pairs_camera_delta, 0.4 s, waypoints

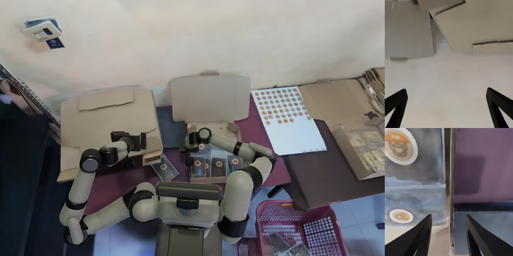R -19 121 1288, -1 36 93, -100 4 -3, 38. L -243 26 972, 8 -36 93, -100 -4 6, 89. Camera 1263, 1 -52 -86

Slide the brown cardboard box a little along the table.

R: position x=-1 y=+13 z=+16 rotation rx=-0.5 ry=-0.2 rz=-0.1 grip=-1 | L: grip=+1
